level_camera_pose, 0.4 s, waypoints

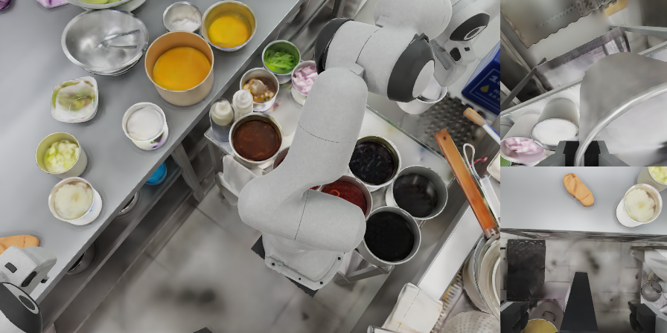R -441 949 20, 1 100 1, 59 -1 81, 78. L 460 1152 639, -42 87 -25, 45 -4 -89, 3. Camera 1306, 0 96 29, 100 0 0
R390737255501600501559499581078 L615788410458587475545496411003

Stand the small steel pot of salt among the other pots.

L614786408458586472543492410000
